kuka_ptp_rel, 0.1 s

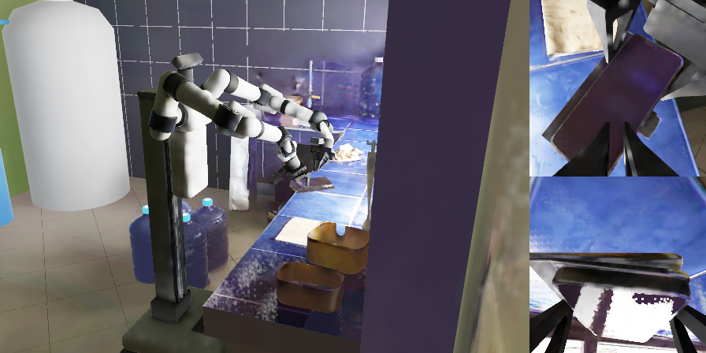R joints -72 9 -86 -85 -75 -32 -34, 425 139 114, 35 30 -89, -65 76 1, 74. L joints -44 55 -43 -84 17 -9 -81, 467 198 161, -16 -61 -78, -97 24 0, 11. Camera 918 -1651 819, -32 88 -34, 94 34 0

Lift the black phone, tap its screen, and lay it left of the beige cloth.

R: PTP_REL {A1 1.14, A2 -2.59, A3 0.43, A4 2.49, A5 -0.24, A6 0.00, A7 -0.63}
R: GRIP(33.6)
L: PTP_REL {A1 0.03, A2 1.79, A3 0.05, A4 0.10, A5 0.04, A6 -0.96, A7 -0.23}
L: GRIP(27.3)
